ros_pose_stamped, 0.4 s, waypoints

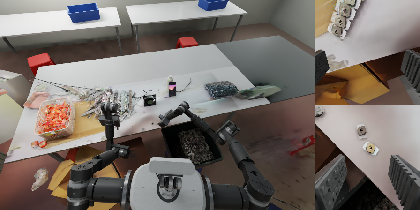R 577 38 75, 23 44 -87, 89 -45 0, 45. L 485 429 86, -2 -1 -100, -1 -100 1, 80. Camera -119 50 1163, 63 2 -78, 5 -100 2
right_pose: {position: {x: 0.5768, y: 0.0378, z: 0.0752}, orientation: {x: -0.824, y: -0.505, z: -0.219, w: 0.132}}
right_gripper: {position: 0.0446}
left_pose: {position: {x: 0.4853, y: 0.4290, z: 0.0858}, orientation: {x: 1.000, y: -0.003, z: -0.009, w: 0.006}}
left_gripper: {position: 0.0800}

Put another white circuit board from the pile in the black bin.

right_pose: {position: {x: 0.5899, y: 0.0975, z: 0.0578}, orientation: {x: -0.823, y: -0.506, z: -0.220, w: 0.133}}
right_gripper: {position: 0.0441}
left_pose: {position: {x: 0.4853, y: 0.4292, z: 0.0857}, orientation: {x: 1.000, y: -0.003, z: -0.009, w: 0.006}}
